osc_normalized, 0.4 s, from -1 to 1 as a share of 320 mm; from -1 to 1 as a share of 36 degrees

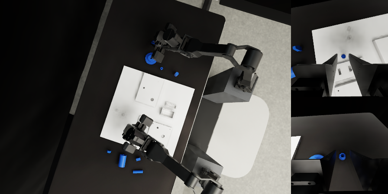R 500 -277 44, 74 -5 -67, -5 -100 1, 36. L 437 167 62, 52 -10 -85, -19 -98 0, 29. Camera 414 40 1196, 2 -4 -100, -93 -38 0

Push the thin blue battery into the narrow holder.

[0.000, 0.000, 0.000, 0.000, 0.000, 0.000, 0.18, -0.011, 0.023, 0.031, -0.005, 0.012, 0.041, 0.20]
